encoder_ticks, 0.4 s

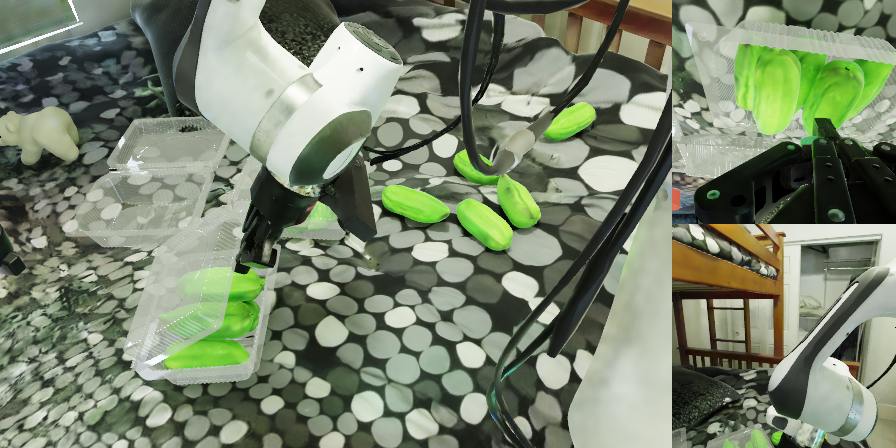R joints 50 8 3 -143 81 158 -125, 287 426 152, -8 54 -84, -98 -20 -3, 0. Camera -250 176 724, 72 16 -67, 13 -99 -10
2617,2141,2085,421,2971,3845,627,0

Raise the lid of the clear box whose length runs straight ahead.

2663,2091,2083,462,2544,3817,1118,0
